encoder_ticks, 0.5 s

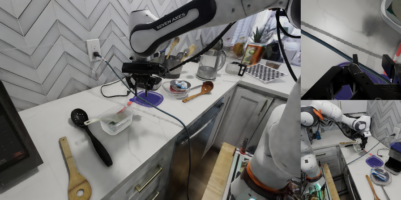R joints 2 0 -1 -118 -2 118 60, 548 5 119, -2 -3 -100, 85 52 -3, 43. Camera 157 495 478, 48 -70 -53, -80 -59 5
2076,2045,2032,709,2027,3390,2729,43

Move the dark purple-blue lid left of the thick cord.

2022,2073,1979,714,2050,3418,2753,44
